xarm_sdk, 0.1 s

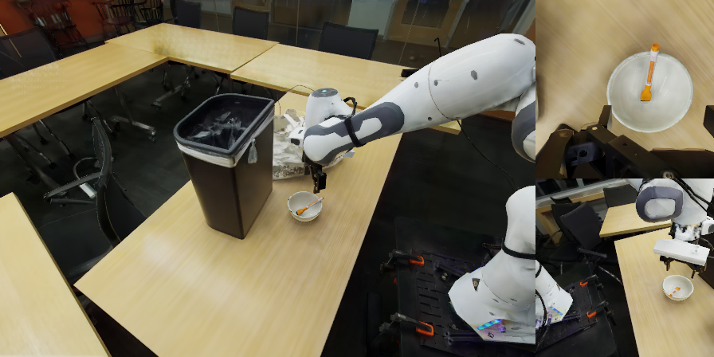R 524 -232 160, -1 -2 -100, -50 86 -1, 84. Camera 484 431 822, 21 -68 -70, -96 -28 -2
arm.set_servo_cartesian([523.7, -231.6, 159.6, -179.5, -1.0, -149.7])
arm.set_gripper_position(850)

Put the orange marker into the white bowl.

arm.set_servo_cartesian([515.3, -228.5, 162.3, -180.0, -2.1, -150.7])
